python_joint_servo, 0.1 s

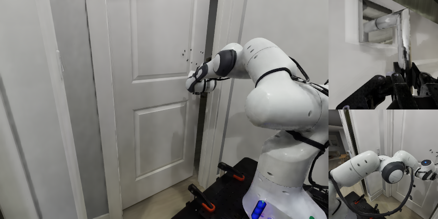R joints -40 64 3 -62 -5 173 -108, 744 -573 261, 60 -45 -66, -70 12 -71, 19. Camera -64 513 587, 68 -65 -34, -68 -73 4
arm.servo_j([-0.695, 1.114, 0.057, -1.078, -0.079, 3.026, -1.880])
arm.gripper.move(0.019)

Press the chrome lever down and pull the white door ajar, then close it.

arm.servo_j([-0.714, 0.897, 0.041, -1.462, -0.076, 3.149, -1.858])
arm.gripper.move(0.000)
